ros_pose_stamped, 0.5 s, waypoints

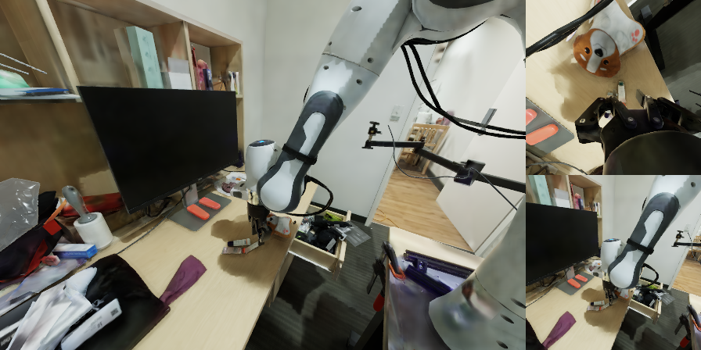R 517 20 51, 0 0 -100, -88 47 0, 49. Camera 268 378 520, 49 -74 -45, -82 -57 4
pose: {position: {x: 0.5175, y: 0.0197, z: 0.0515}, orientation: {x: 0.514, y: -0.858, z: -0.001, w: 0.001}}
gripper: {position: 0.0487}

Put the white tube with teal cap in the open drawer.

pose: {position: {x: 0.5186, y: 0.0180, z: 0.0506}, orientation: {x: 0.517, y: -0.856, z: -0.001, w: 0.002}}
gripper: {position: 0.0484}
